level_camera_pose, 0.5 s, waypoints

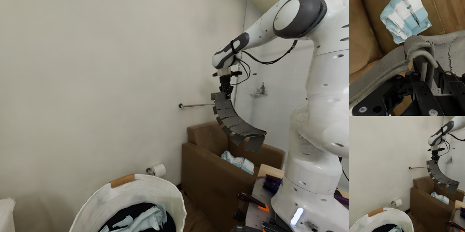R 409 51 906, 24 96 10, 26 3 -96, 23. Camera 446, 0 22 98, 100 -1 0
R602513476524596510526503404023

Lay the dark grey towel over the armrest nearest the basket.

R612528460500600499504499400000
